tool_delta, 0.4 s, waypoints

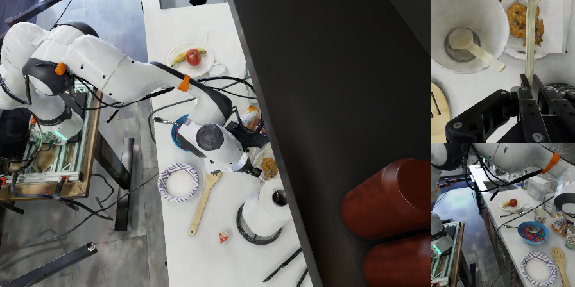R 127 896 351, 41 91 11, 76 -27 -59, 9. Camera 1010, 1 89 45, 100 -1 0

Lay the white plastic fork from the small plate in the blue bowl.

R510504452502497504491
